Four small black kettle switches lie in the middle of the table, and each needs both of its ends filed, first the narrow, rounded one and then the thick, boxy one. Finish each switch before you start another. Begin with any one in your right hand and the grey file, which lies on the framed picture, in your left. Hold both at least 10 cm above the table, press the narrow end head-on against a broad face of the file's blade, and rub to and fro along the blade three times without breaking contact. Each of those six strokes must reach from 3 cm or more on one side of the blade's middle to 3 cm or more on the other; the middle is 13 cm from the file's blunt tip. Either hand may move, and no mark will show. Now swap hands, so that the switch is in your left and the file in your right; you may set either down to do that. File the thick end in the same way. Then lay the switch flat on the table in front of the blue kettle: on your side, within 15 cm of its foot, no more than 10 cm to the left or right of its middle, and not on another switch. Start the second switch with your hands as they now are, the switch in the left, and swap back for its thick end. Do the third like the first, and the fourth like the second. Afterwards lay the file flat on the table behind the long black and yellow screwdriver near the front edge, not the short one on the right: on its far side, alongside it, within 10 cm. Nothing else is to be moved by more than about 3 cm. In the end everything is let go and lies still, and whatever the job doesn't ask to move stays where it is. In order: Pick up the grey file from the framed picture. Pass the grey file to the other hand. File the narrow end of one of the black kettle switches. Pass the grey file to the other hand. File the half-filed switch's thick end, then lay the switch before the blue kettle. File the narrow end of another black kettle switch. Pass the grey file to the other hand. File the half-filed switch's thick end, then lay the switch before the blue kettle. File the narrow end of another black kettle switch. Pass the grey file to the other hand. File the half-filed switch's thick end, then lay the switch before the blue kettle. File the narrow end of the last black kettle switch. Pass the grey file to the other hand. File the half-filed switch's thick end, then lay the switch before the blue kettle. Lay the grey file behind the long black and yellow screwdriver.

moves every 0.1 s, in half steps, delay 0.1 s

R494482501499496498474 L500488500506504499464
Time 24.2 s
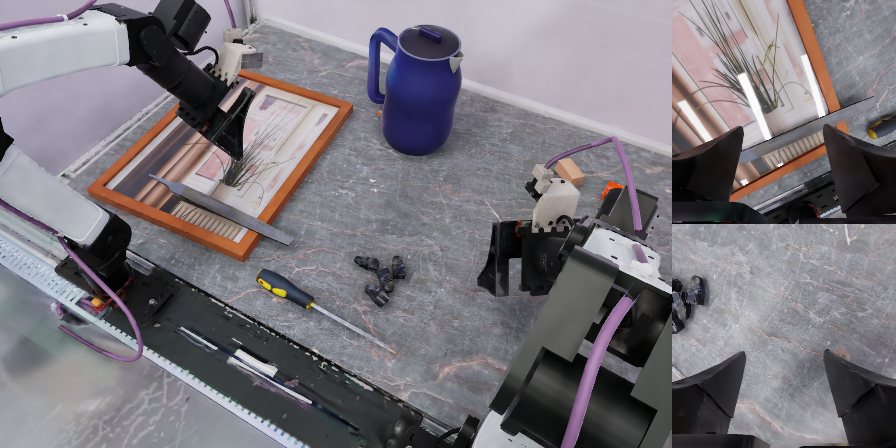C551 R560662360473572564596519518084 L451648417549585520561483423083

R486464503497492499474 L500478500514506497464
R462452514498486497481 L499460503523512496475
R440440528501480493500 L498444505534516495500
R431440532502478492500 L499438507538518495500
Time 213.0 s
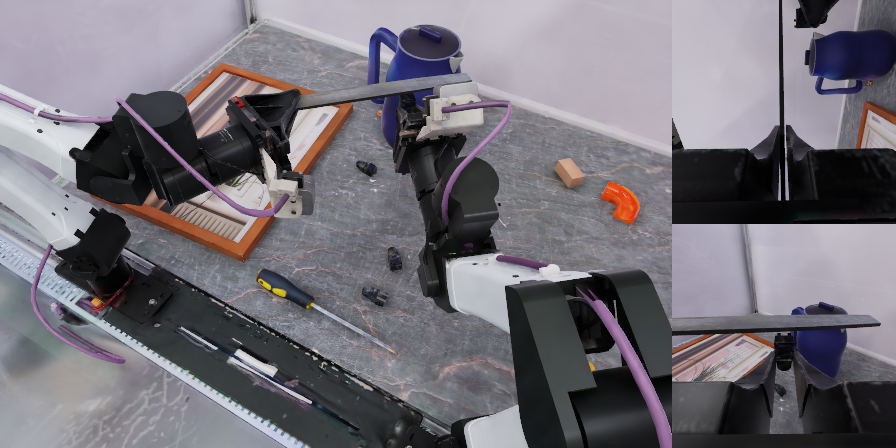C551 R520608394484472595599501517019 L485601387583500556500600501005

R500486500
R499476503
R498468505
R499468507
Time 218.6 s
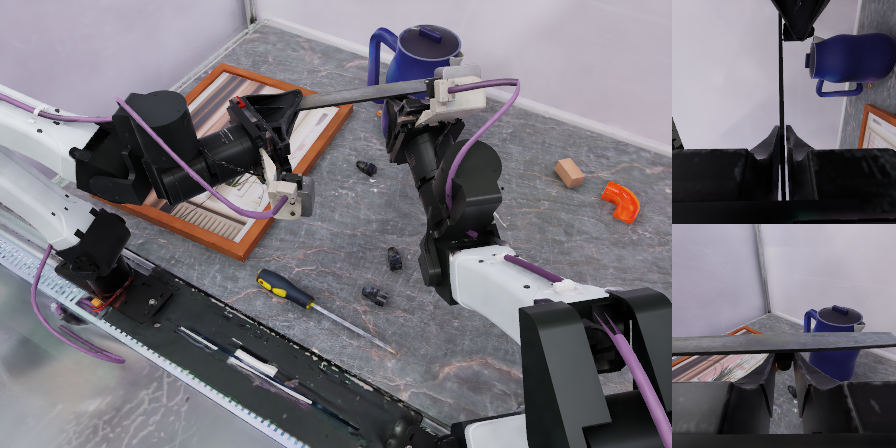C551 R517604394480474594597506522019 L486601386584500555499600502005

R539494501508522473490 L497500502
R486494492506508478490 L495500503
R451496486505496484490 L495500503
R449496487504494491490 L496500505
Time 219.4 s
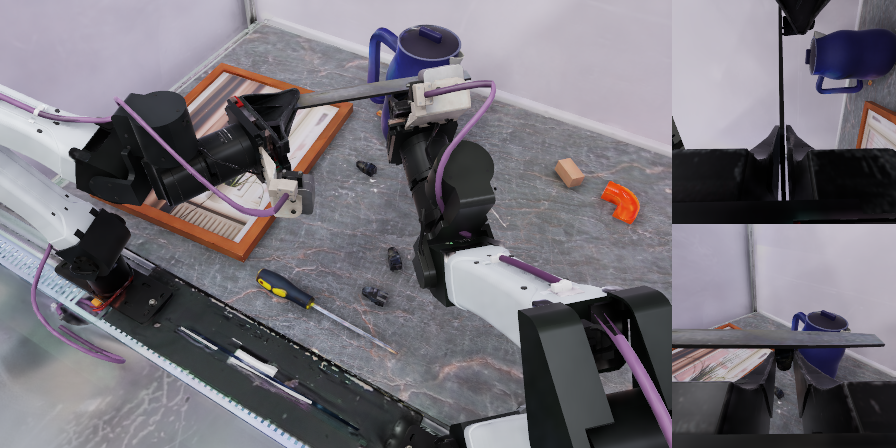C551 R515604393481473594598494518019 L485601387582499557500600501005

R400496464503468498490 L505500497
R409496464503470498490 L504500495
R404494459502466503490 L504500495
R402496456499464510490 L504500495
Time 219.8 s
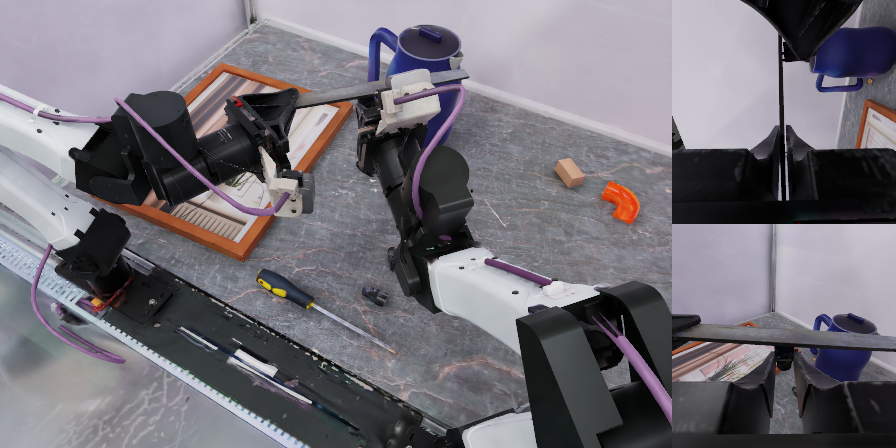C551 R504604391473474593596494527019 L484601387582500558500600501005

R419494460496466521490 L504500495
R441494468492470527490 L504500495
R491494489495486523490 L503500498
R527494503496496518490
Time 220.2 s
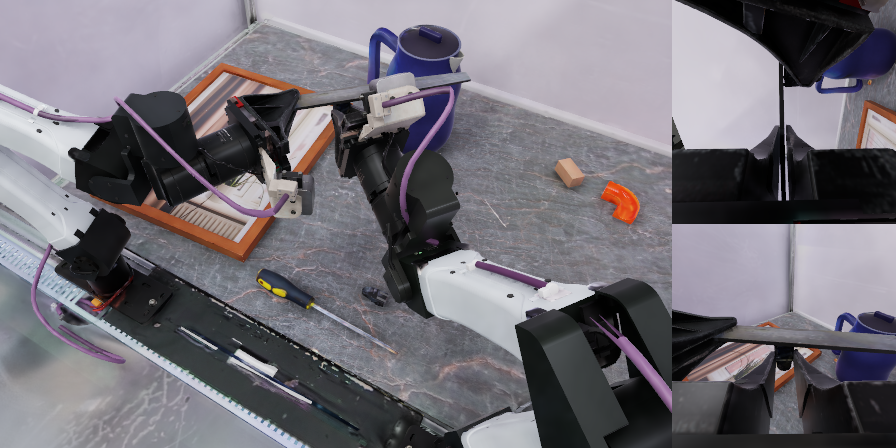C551 R497604388467474591594502535019 L485601387582500557499600501005

R530492504500498512490
R551492510500508509490 L503500496
R570492516502518508490
R570492516503520505490
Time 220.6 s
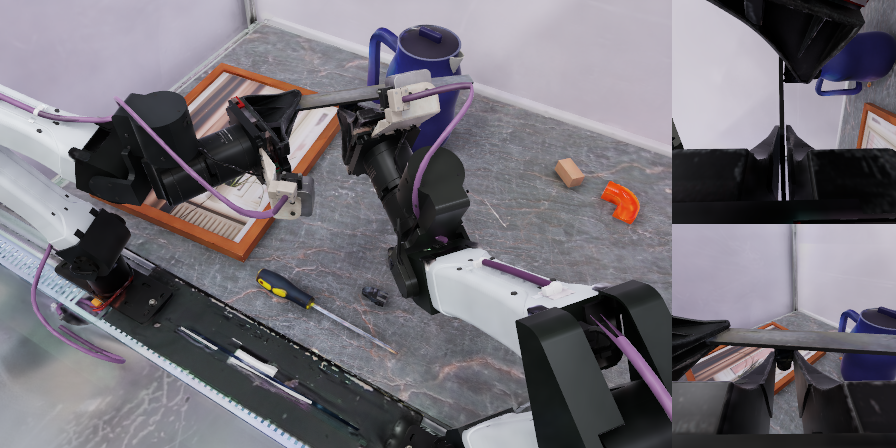C551 R500604389466474591593507537019 L485601386583500555499600501005

R585492517503526505490 L496500505
R591492516503528505490 L494500506
R583494513503526505490 L494500506
R591494511503530498490 L496500505
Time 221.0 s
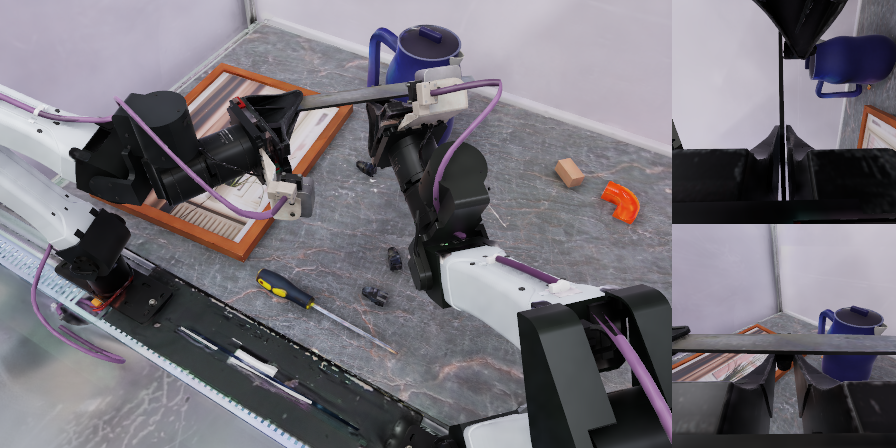C551 R511604392475474593596507528019 L486601386584500554500600501005

R593494510505532493490 L494500506
R577496507506530483490 L496502505
R555496504506526474490 L496502505
R499498494507512476490 L496502505
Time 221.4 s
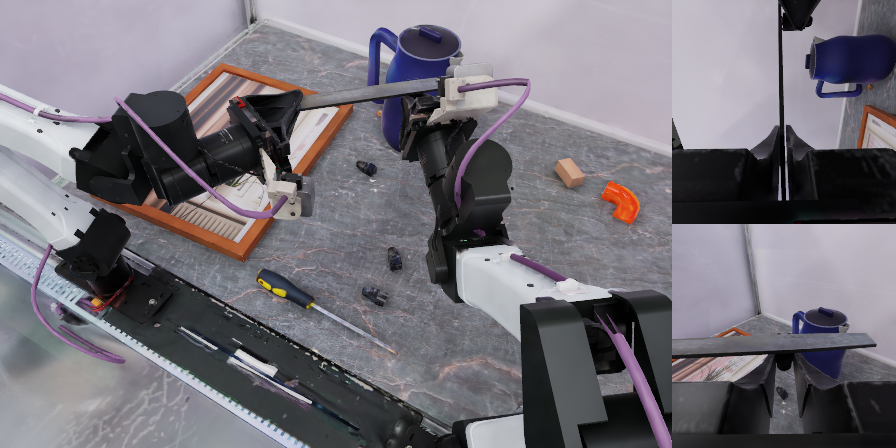C551 R522603394484473595598502518019 L486601386584499554500600501005

R459500488505500481490 L496502505
R430500481503490489490 L497502504
R407500476502478492490 L497502502
R414500477502476495490
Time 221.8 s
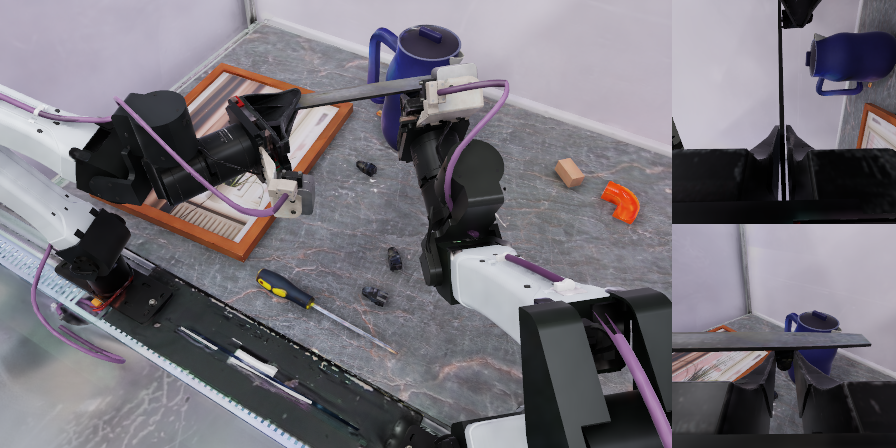C551 R519603394484473595599495515019 L485601387583499556500600501005

R410500470503474496490 L504502495
R403500465503470496490 L506502494
R407500465503470496490 L506502494
R403498460501466502490 L506502494
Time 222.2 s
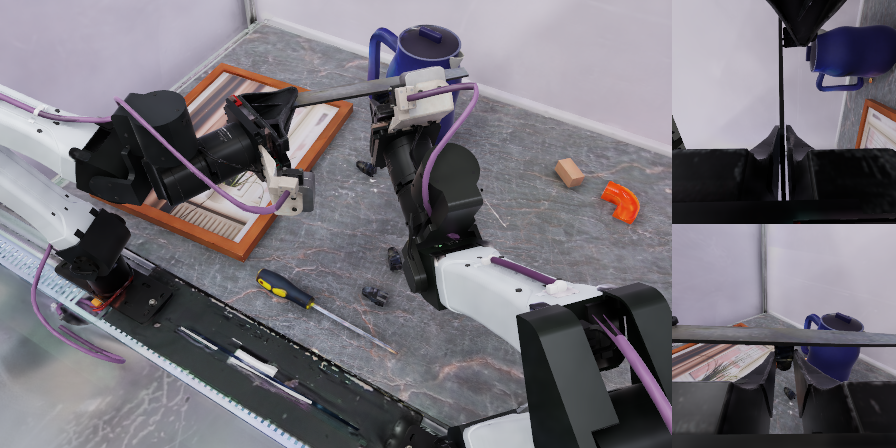C551 R508603392476473593597494523019 L484601387581499558500600501005

R400498455500464504490 L506502494
R411498460500468504490 L506502494
R428496465497470515490 L506502494
R450494471493472524490 L504500495
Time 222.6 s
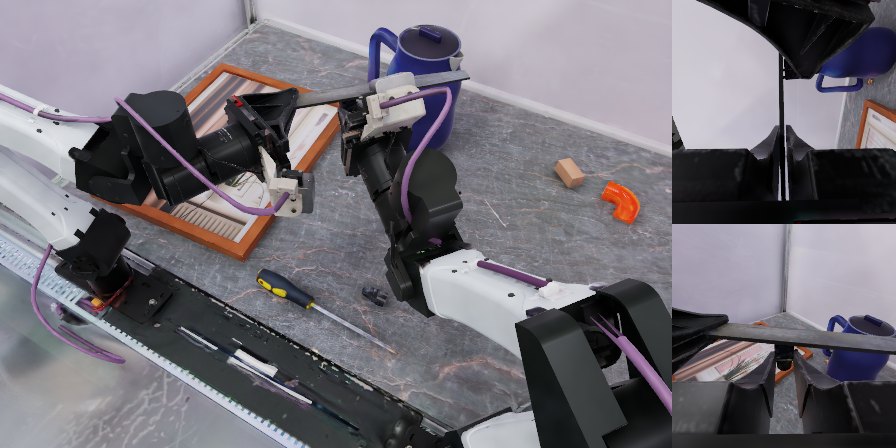C551 R499604389468474591595496532019 L484601387582500557500600501005

R485494485493482524490 L503500496
R512494498496492521490 L503500498
R543494508499502514490
R568492515500512509490
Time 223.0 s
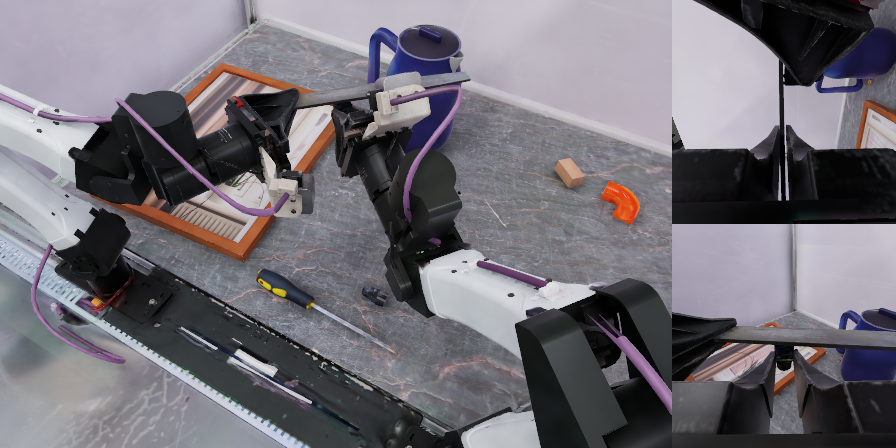C551 R498604388466474590593505537019 L485601387582500557500600501005

R568492515502516508490
R575492516503522505490
R570492511503522505490 L495498503
R576492513504524503490 L494500506
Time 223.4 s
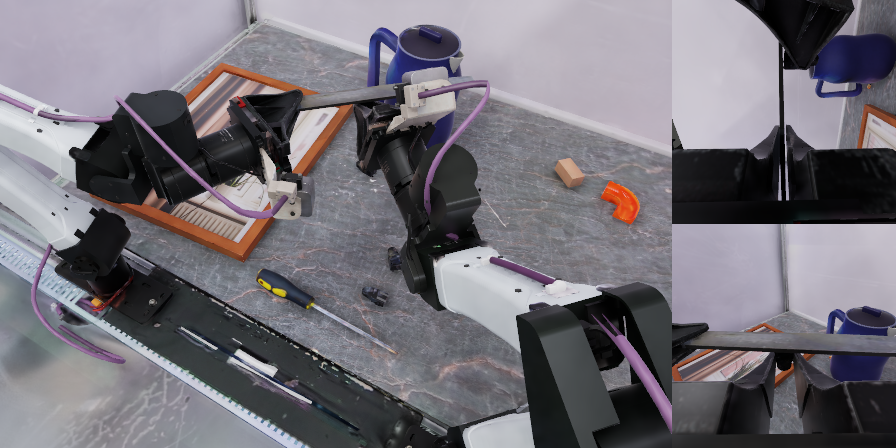C551 R506604391470474592594507532019 L486601386584500554499600501005

R565492510504522503490 L494500506
R557494507503520501490 L495500503
R550494504503520498490 L495500503
R550494504504520495490 L495500503
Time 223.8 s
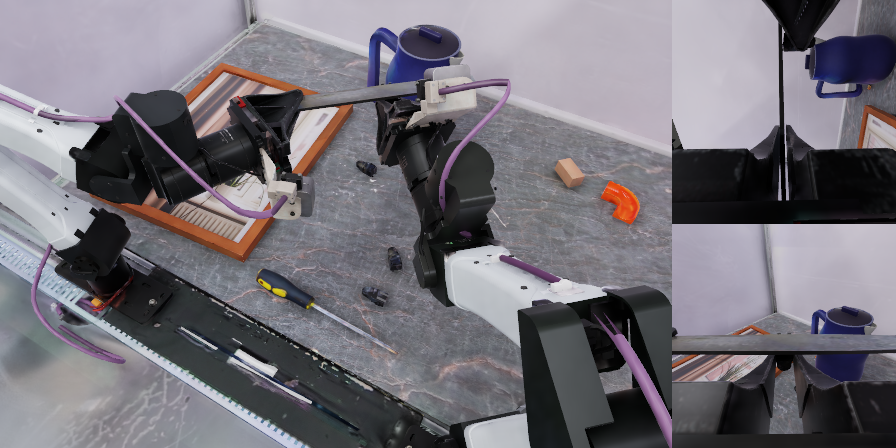C551 R513604393476474594596506526019 L486601386584500554500600501005

R548494503504520495490 L496500505
R545496503504518495490 L496500505
R542496502504518495490 L497500504
R542496502504518495490 L497500504
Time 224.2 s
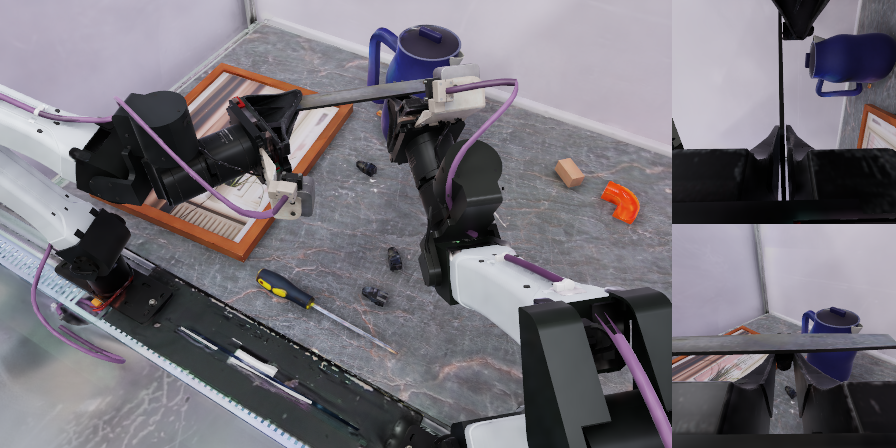C551 R517604394480474594597504522019 L485601386584499555500600501005

R539496501503518494490
R537498500503516494490
R531498499503514496490
R527498499502512499490
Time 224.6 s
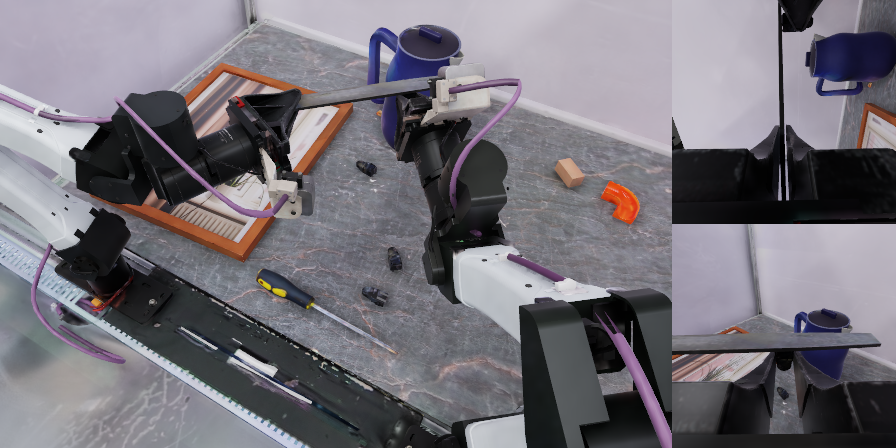C551 R519603394482473595598501519019 L485601386583499556500600501005

R522498499502512499490
R522498499502512499490
R522500499502512499490
R522500499500512500490
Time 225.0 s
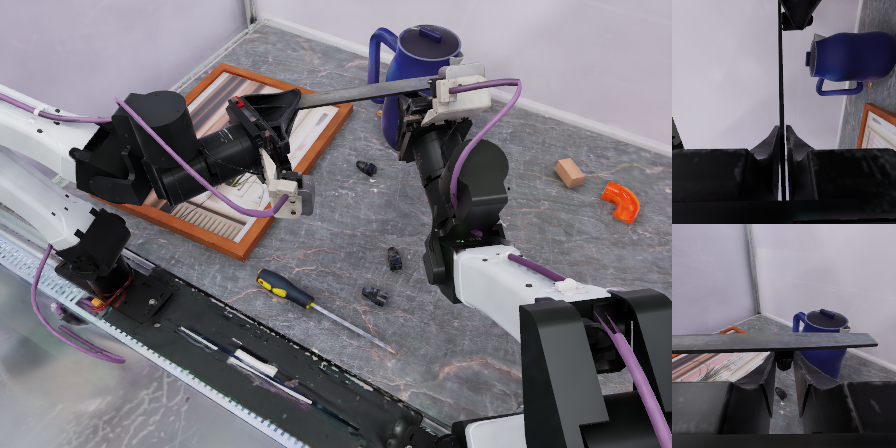C551 R520603394482473595598500519019 L485601386583499556500600501005

R522500499501510502490
R520500498501510502490
R514498497501506502490
R504500495
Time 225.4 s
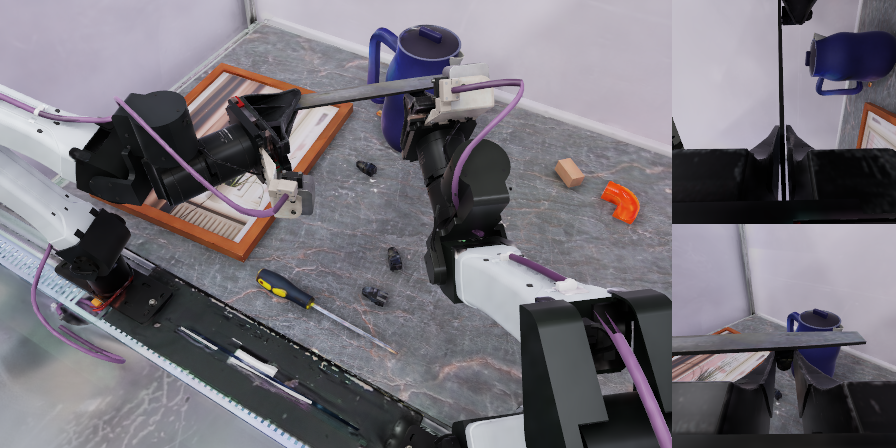C551 R522603395486473595599500515019 L485601386583499556500600501005

R502500495
R500500496
R500500496
R500500496
R500500496
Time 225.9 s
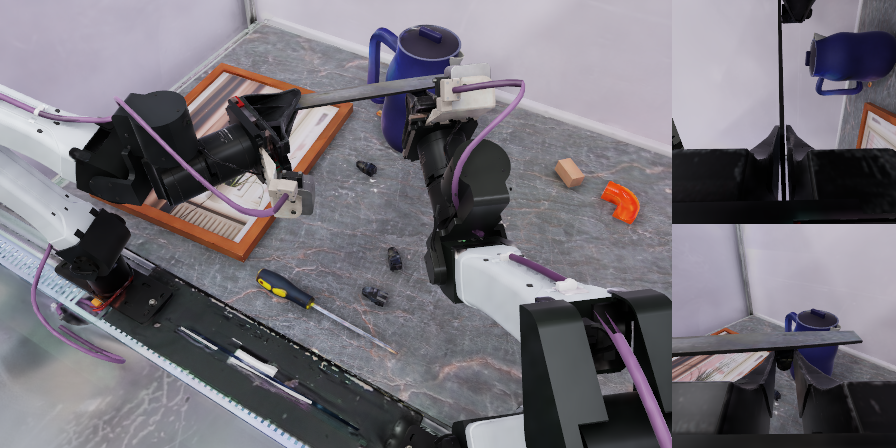C551 R523603395487473595599501514019 L485601386583499556500600501005

R498500497
R496500497
hold
hold
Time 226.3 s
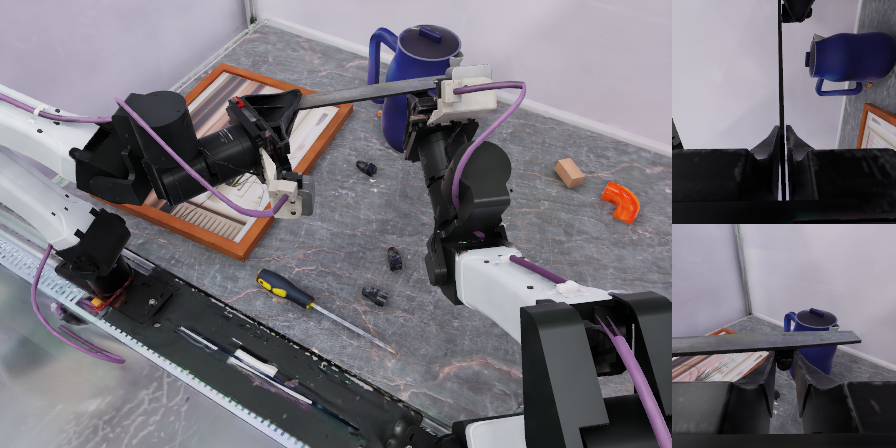C551 R523603394487473595599501513019 L485601386583499555500600501005

R497520499495498498490 L500480500
R497542499490498499490 L500460500
R496570500481498495490 L498442501
R495592503473498492490 L496426505
R490602506469496490490 L492424507499498489495
